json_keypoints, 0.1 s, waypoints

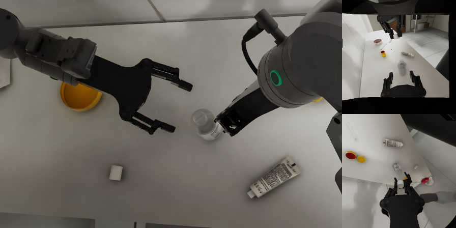R 290 -103 145, 0 49 -87, -75 58 33, 20. L 316 -7 59, -30 -89 -34, -94 33 -1, 56. Camera 160 -194 701, 21 28 -94, 7 -96 -27
{"right": {"points": [290.4, -162.5, 249.8, 305.3, -115.1, 138.7, 275.3, -91.9, 151.8]}, "left": {"points": [353.1, 99.1, 99.9, 280.7, 4.9, 58.3, 352.2, -19.8, 58.8]}}

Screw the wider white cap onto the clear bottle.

{"right": {"points": [291.2, -162.9, 249.7, 298.6, -108.8, 142.4, 283.7, -97.2, 149.1]}, "left": {"points": [341.0, 77.9, 91.4, 267.1, -16.5, 53.1, 338.6, -41.9, 52.7]}}
